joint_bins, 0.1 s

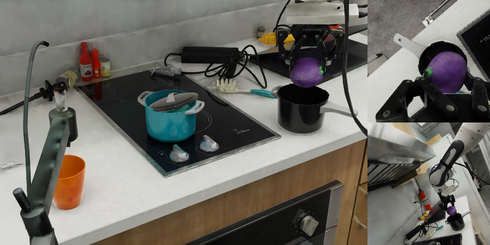R joints -10 34 3 -84 -5 120 15, 713 -96 133, 2 -4 -100, 33 94 -3, 63. Camera -276 404 599, 85 -19 -48, -22 -98 0

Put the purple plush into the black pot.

128 129 128 129 129 127 127 64
